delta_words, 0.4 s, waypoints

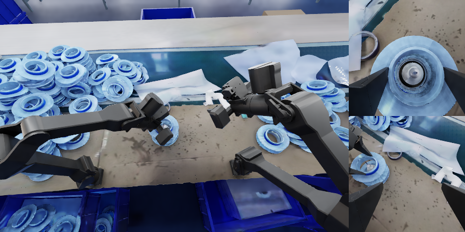R 158 429 296, -46 72 52, 75 0 66, 85. L -50 572 284, 44 84 31, 58 0 -81, 74. Camera 668, 0 87 50, 100 0 0

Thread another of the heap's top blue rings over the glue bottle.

R right 0 tipaway 0 open 1 L right 1 down 23 tipaway 0 close 12
